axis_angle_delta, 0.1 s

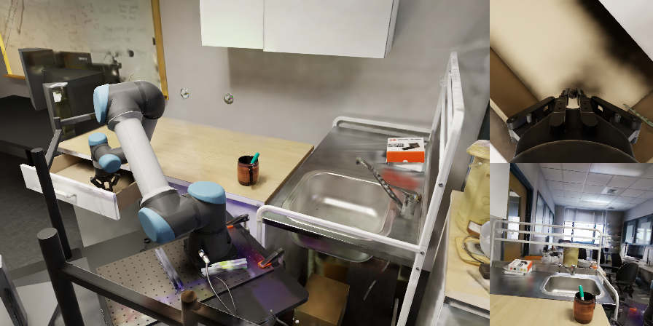R 694 201 -98, 22 -3 -97, -16 -99 0, 16. Camera -890 395 748, 77 -46 -44, -51 -86 0

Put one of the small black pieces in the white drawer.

position: 0.0 0.0 -0.6; rotation: -0.71 0.26 0.66 0.2; gripper: 0.0
